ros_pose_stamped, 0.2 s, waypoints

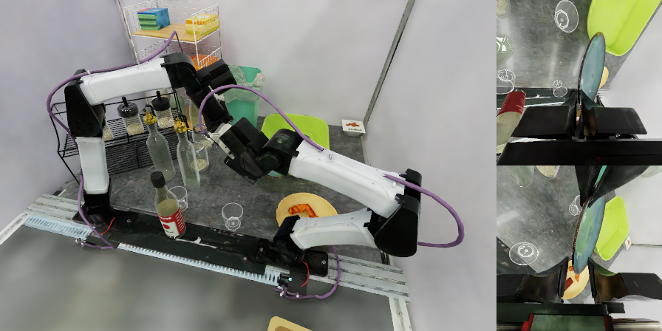R 152 -159 202, 72 34 -61, 69 -45 56, 41. L 213 -73 235, 37 -29 -88, 35 -84 42, 4. Camera -359 -259 682, 72 17 -68, 23 -97 0
right_pose: {position: {x: 0.1520, y: -0.1590, z: 0.2023}, orientation: {x: 0.731, y: 0.520, z: 0.436, w: 0.075}}
right_gripper: {position: 0.0414}
left_pose: {position: {x: 0.2133, y: -0.0725, z: 0.2345}, orientation: {x: 0.947, y: 0.214, z: 0.153, w: 0.186}}
left_gripper: {position: 0.0037}

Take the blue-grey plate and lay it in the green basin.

right_pose: {position: {x: 0.1494, y: -0.1512, z: 0.2024}, orientation: {x: 0.730, y: 0.524, z: 0.436, w: 0.052}}
right_gripper: {position: 0.0000}
left_gripper: {position: 0.0000}
